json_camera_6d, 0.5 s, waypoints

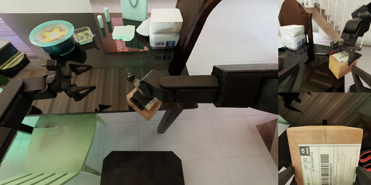R 19 32 559, -13 39 91, 66 -65 37, 79. L -184 -60 472, 95 -25 18, 31 82 -48, 99. Base. Camera 577, 0 -50 -87
{"right": {"position": [0.019, 0.032, 0.559], "rotation": [-0.738, -0.653, 0.172, 0.662, -0.649, 0.375], "gripper": 0.079}, "left": {"position": [-0.184, -0.060, 0.472], "rotation": [0.028, -0.513, -0.858, 0.312, 0.820, -0.480], "gripper": 0.099}, "base": [0.000, 0.000, 0.000]}

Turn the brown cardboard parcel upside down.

{"right": {"position": [0.016, 0.013, 0.530], "rotation": [-0.742, -0.670, -0.032, 0.581, -0.667, 0.467], "gripper": 0.062}, "left": {"position": [-0.167, -0.058, 0.478], "rotation": [0.004, -0.503, -0.864, 0.224, 0.843, -0.490], "gripper": 0.099}, "base": [0.000, 0.000, 0.000]}
